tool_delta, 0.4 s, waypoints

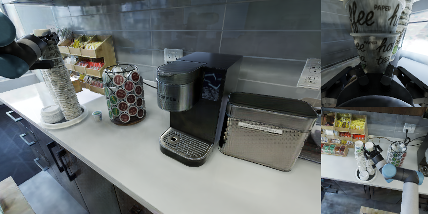R -494 36 733, -16 -23 96, -99 0 -17, 61. Camera 457, -2 48 88, 100 3 0

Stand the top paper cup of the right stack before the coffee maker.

R404499522500499500499
